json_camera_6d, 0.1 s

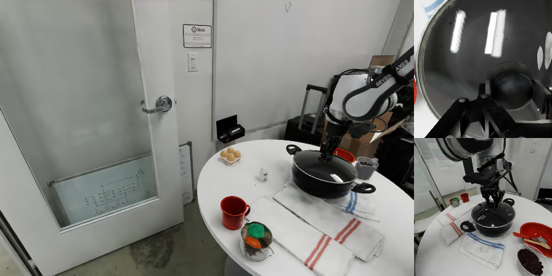R 502 80 844, 0 89 45, -82 26 -52, 46. Camera 603, 0 -89 -46
{"arm": {"position": [0.502, 0.080, 0.844], "rotation": [0.579, 0.368, -0.727, -0.815, 0.257, -0.519], "gripper": 0.046}}

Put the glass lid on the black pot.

{"arm": {"position": [0.500, 0.081, 0.846], "rotation": [0.573, 0.372, -0.730, -0.820, 0.257, -0.511], "gripper": 0.069}}
